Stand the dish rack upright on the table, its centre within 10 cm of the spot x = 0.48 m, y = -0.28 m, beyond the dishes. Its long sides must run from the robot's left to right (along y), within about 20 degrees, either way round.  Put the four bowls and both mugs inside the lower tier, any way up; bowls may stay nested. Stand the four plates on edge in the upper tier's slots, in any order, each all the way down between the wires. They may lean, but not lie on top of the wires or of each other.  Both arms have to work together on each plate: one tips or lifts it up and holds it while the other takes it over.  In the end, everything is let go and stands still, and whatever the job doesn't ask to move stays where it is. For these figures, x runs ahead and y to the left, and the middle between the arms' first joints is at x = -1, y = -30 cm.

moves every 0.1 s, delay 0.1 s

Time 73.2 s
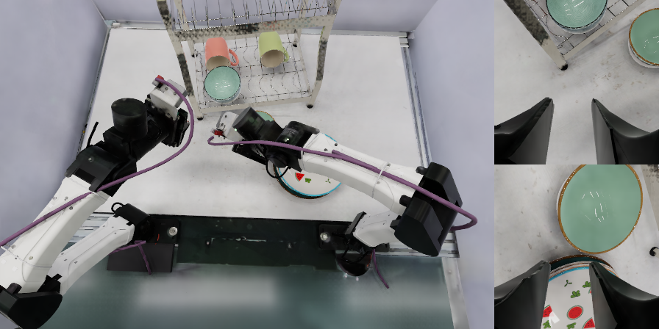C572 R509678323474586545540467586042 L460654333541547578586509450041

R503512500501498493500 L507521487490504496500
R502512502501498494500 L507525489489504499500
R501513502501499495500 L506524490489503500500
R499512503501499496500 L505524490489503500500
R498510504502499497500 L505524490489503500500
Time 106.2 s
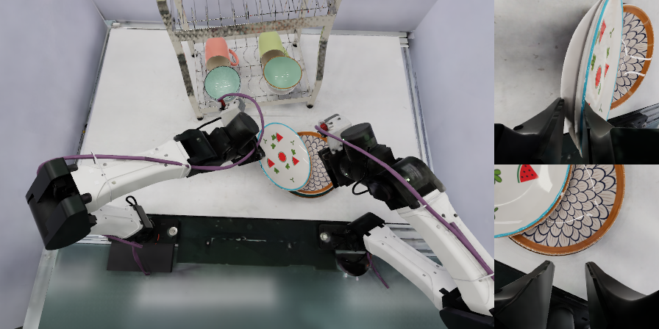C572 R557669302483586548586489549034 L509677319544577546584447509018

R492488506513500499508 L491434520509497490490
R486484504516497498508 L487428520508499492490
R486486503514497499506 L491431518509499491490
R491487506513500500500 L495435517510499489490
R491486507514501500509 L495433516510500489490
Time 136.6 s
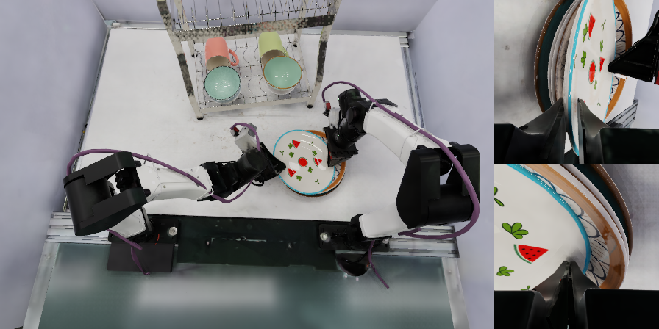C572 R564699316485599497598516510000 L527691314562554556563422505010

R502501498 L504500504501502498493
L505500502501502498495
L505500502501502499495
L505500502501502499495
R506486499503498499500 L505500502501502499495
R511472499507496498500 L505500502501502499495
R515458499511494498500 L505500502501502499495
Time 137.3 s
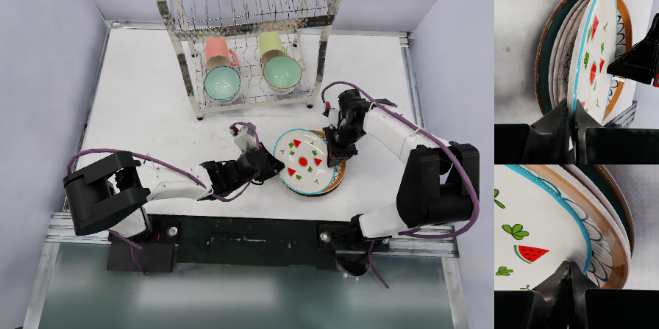C572 R564699315485599496598516511000 L527691315562554556562422506005

R514444499517491498514 L500484503501502501495
R511436499522490498507 L494469503500502504495
R502441497524488498510 L487455504499502507495
R494448495525488498500 L480444505499502508495
R487458494524488498512 L477437508499501506495
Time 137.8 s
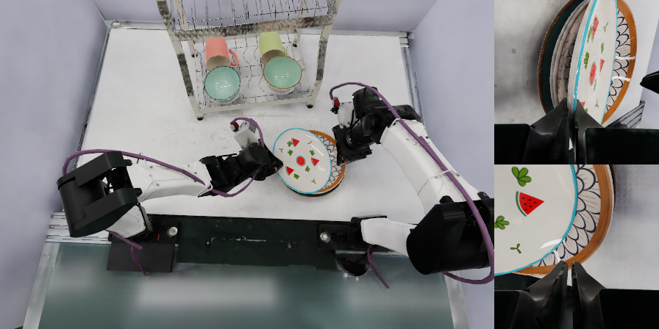C572 R567684313488598514597509524008 L524688315558561554569428506005

R484467492522489498509 L477434512500500503495
R487477492518492498506 L481438513
R488479493517493498509 L478441514501499499495
R487478495518495499508 L476443514501500499495
R487478497519496500506 L478446513502500499495
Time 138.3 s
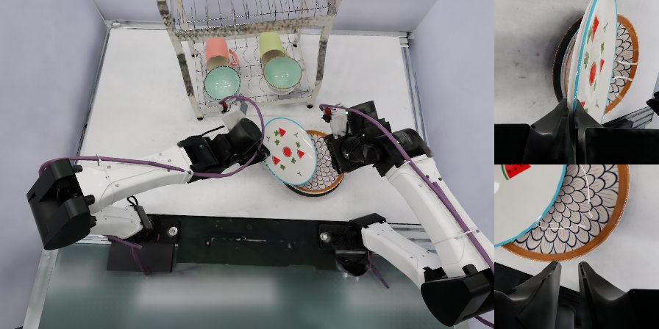C572 R561675308487594533591498542023 L514675320548570552579439508005

R486476498520496501509 L478442514502500498495
R486474499522496502509 L477440514503500498495
R486475501521497502507 L479442513503501497495
R485473501522497503509 L476442513503501498495
R485472502522498503508 L474443512503501498495
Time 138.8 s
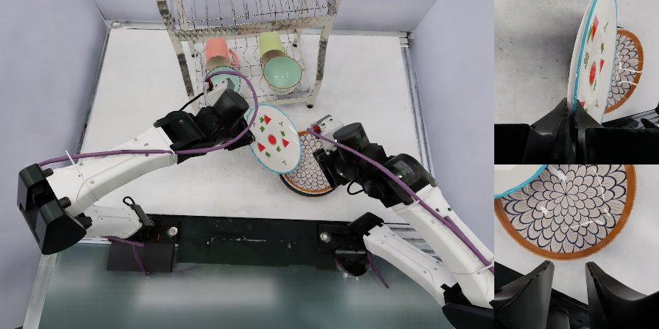C572 R556671303484587547584486553035 L504664326541576551585448510005

R485473503521499503506 L476446509503501498495
R483471501523498504509 L485456505503501496495
R482469500525497504508 L494466500503501495495
R479467498528496505512 L501474497503502493495
R479466499529496506507 L504475497504501492495
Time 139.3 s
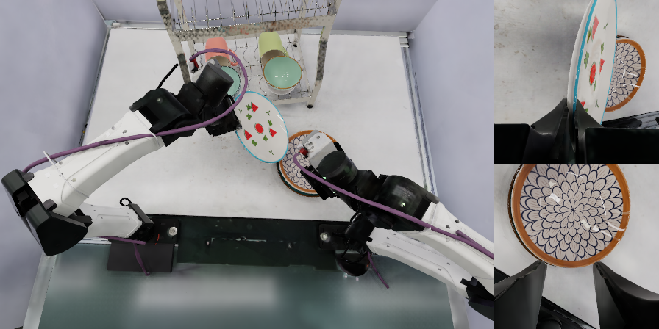C572 R548666299479576562574471561050 L496656330536579550588453511005

R479468501530497507509 L506473501505500491495
R480470502529498508505 L507471503506500490495
R478472503529498509505 L507471503506500490495
R477473504529498510500 L507471503506500490495
R475476504529497510500 L507471503506499490495
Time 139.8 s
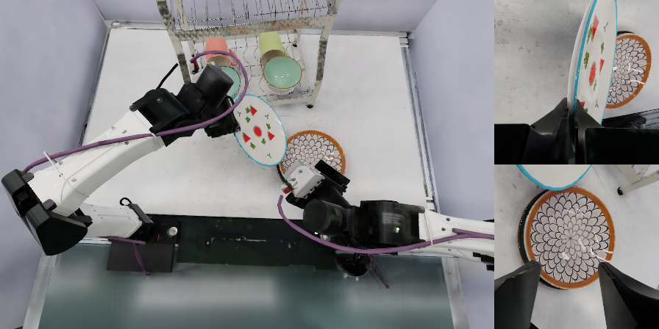C572 R540662295468556576560450562060 L495657329536580548589455510005

R474477503528496510500 L507471503506499490495
R473477502528494510500 L507472503506499490495
R471475501527493510500 L506474503505499491495
R472474500526493511500 L507475503505499491495
R473472499523494512500 L507476503505499491495
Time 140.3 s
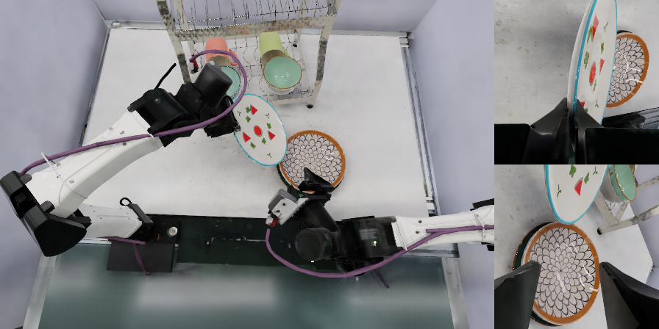C572 R531664294456532584549430552061 L495656328537580548588454510005

R477470498519495513500 L506476504505499491495
R481468502513498513500 L506476503505499491495
R484469504508499513500 L506476503505499491495
R487472506505500512500 L506476504505499491495
R489478507504500511500 L506476504505499492495
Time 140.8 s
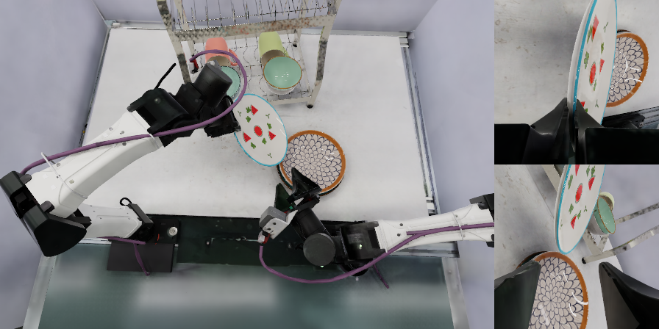C572 R523662294448515584545421542061 L495656328537579548588453509005

R489482507503499509500 L506476504505499492495
R489483507503499510500 L506476504505499492495
R490482505501498510500 L506477504505499492495
R493483503500499510500 L505478503505499492495
R495483501499499510500 L505479503504499492495
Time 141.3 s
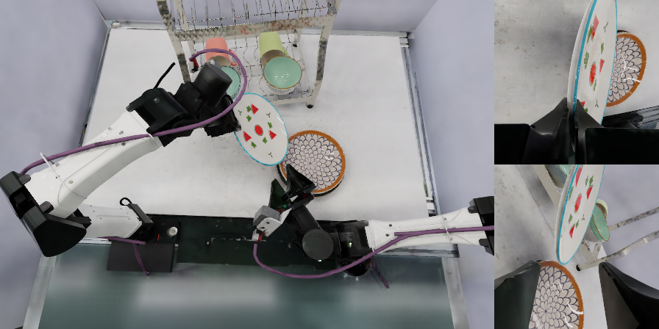C572 R521662296447511584544419538061 L496655329538579549588453509005

R496483501499500510500 L505481503504499493495
R497485501499500509500 L505483504504499493495
R497485501499500508500 L505484504504498494495
R497486501499500508500 L505484504504498494495
R497487501499500508500 L505484504504498494495
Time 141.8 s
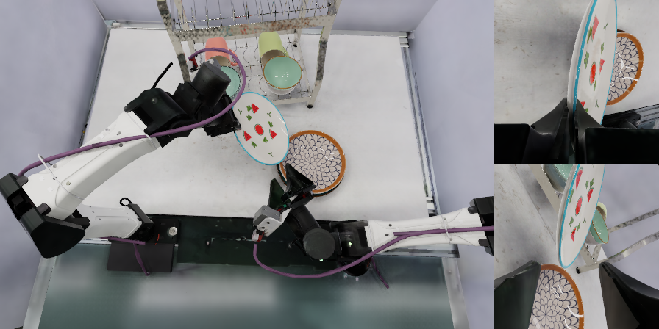C572 R520661296447510584545419538061 L496654328538578549587452509005

R498487501499500508500 L505484504504498494495
R498487501499500508500 L505484504504498494495
R498487501498500508500 L504485504503498494495
R498487501498500508500 L504486504503499494495
R498487501498500508500 L504491504502499496495
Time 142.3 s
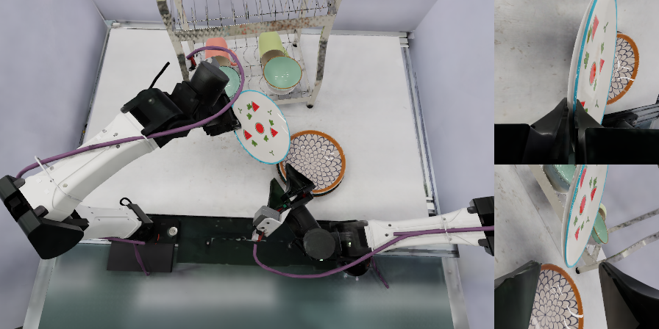C572 R520661296447509584545419538061 L496652328540577550586450509005

R498487501498500508500 L503496503501499497495
R498487501498500508500 L503498503
R498487501498500508500 L503499503
R498487501498500508500 L503499503
R498489501499500507500 L503499502
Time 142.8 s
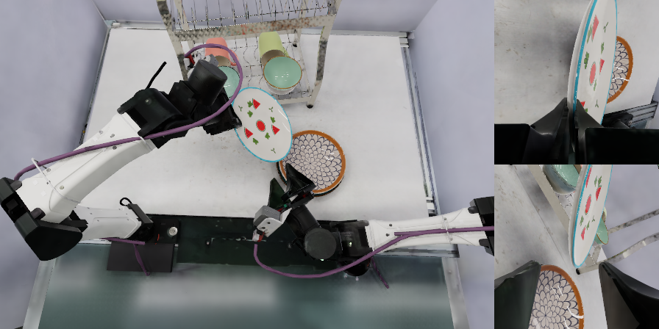C572 R520660296446509584546420538061 L496650329541575551585448508005

R497490501499500506500 L503499503
R497492500499500505500 L503499503
R498493500499500504500 L503499503
R498493500499501503500 L503499503
R498493500499501503500 L503499503
R498493500499501503500 L502499502
